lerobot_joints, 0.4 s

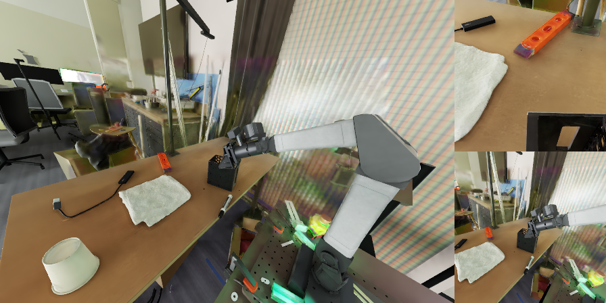R joints -13 95 65 -5 -30 -20, 455 -32 130, 81 33 -48, 38 -92 1, 34. Camera 139 353 438, 56 -71 -43, -75 -65 12
{"j1.pos": -13.2, "j2.pos": 94.8, "j3.pos": 65.4, "j4.pos": -4.8, "j5.pos": -30.3, "j6.pos": -19.6, "grip.pos": 46}

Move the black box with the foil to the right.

{"j1.pos": -12.7, "j2.pos": 95.4, "j3.pos": 65.2, "j4.pos": -4.5, "j5.pos": -29.4, "j6.pos": -18.8, "grip.pos": 0}
